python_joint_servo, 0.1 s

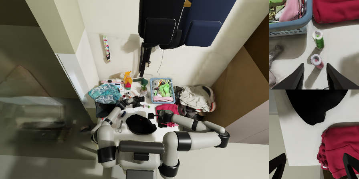R joints -55 72 -75 -142 -6 58 -58, 301 -181 148, -1 0 -100, 100 -2 -1, 89. L joints -11 21 -27 -99 -17 13 -59, 497 -47 67, 14 -76 -63, -98 -3 -19, 34. Camera -140 40 1215, 57 -1 -82, 2 -100 3
right.servo_j([-0.955, 1.262, -1.302, -2.470, -0.104, 1.019, -1.009])
right.gripper.move(0.089)
left.servo_j([-0.194, 0.372, -0.478, -1.720, -0.289, 0.232, -1.038])
left.gripper.move(0.034)

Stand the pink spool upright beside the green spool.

left.servo_j([-0.273, 0.391, -0.535, -1.709, -0.372, 0.205, -1.088])
left.gripper.move(0.036)
